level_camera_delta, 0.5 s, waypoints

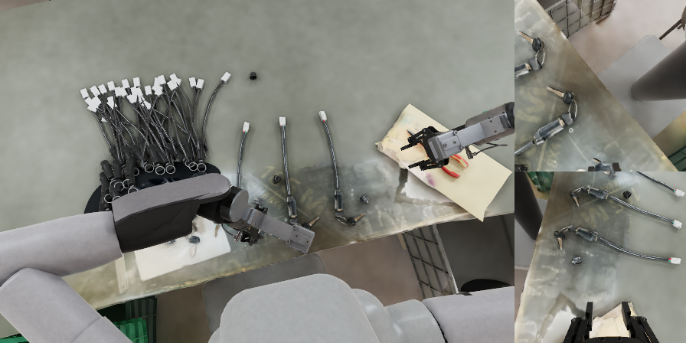R 345 848 291, -55 83 -6, -34 -17 93, 35. L 9 927 138, 27 96 -4, -40 7 -91, 23. Camera 997, 0 96 29, 100 0 0

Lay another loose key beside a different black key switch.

R500500500500500500501 L595507551512514489477
